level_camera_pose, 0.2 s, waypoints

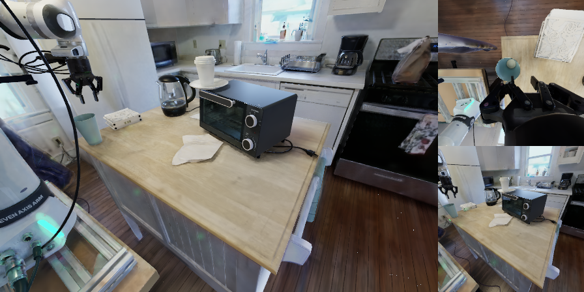R -571 227 754, -8 99 -9, 57 12 81, 50. Camera 420, -2 54 84, 100 5 0
R357557439492599491557512581050

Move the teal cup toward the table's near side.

R356557440492599490560513579050
